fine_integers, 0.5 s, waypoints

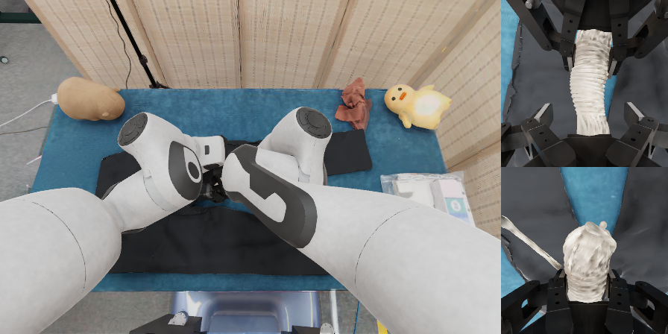R 481 24 151, -2 34 -94, -100 -5 0, 38. L 476 84 153, 7 -42 -90, -99 -16 0, 85. Camera 235 3 852, 38 3 -93, 8 -100 0
48089,2351,15134,-20822,19901,3656,3840,47630,8396,15279,21459,-18256,4825,8456

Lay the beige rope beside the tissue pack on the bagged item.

48120,684,15176,-21207,19600,3796,19,47257,10807,20605,21459,-18256,4825,8477
